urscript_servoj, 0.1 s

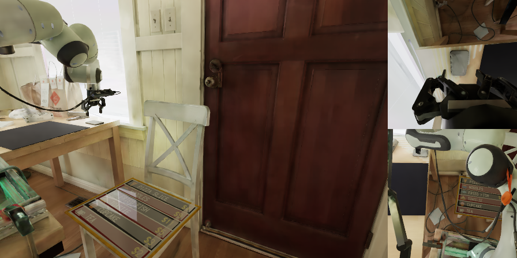R joints 11 75 49 -64 -48 127 -38, 592 529 60, 0 21 -98, -99 -10 -2, 88. Camera -20 -708 325, 77 57 -29, 59 -81 -1
servoj([0.1852, 1.3018, 0.8483, -1.1142, -0.8429, 2.2239, -0.6676])
rq_move(1)

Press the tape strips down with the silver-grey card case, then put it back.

servoj([0.1860, 1.3424, 0.8666, -1.0766, -0.8233, 2.2259, -0.6999])
rq_move(0)
